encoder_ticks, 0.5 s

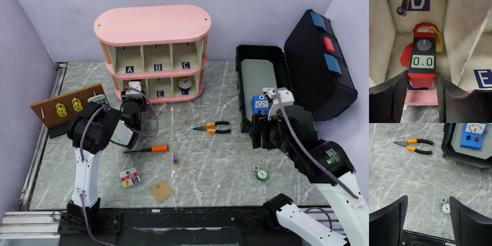R joints 28 44 65 -59 13 10, 202 -231 283, 80 16 -58, 20 -98 0, 54. L joints -22 125 47 72 -25 -2, 503 184 70, 100 6 -5, 6 -100 0, 34. Camera -185 13 961, 52 -3 -85, -2 -100 2
2364,2553,2792,1371,2201,2159,54,1798,3470,2587,2870,1769,2029,34

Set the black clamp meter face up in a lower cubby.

2364,2553,2792,1371,2201,2159,54,1791,3491,2605,2854,1666,2021,0
